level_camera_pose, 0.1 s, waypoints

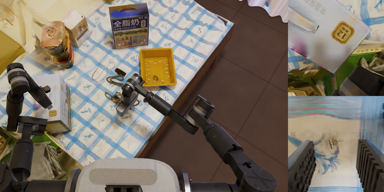R -96 1301 524, -5 100 4, 61 0 80, 32. L -467 1021 456, -1 100 0, 70 0 -71, 80. Camera 1345, 0 90 43, 100 0 0
R476825381495600504561500580032 L383755364499600500570500429080

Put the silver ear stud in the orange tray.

R475826380496600503560500580031 L383755364499600500570501429080
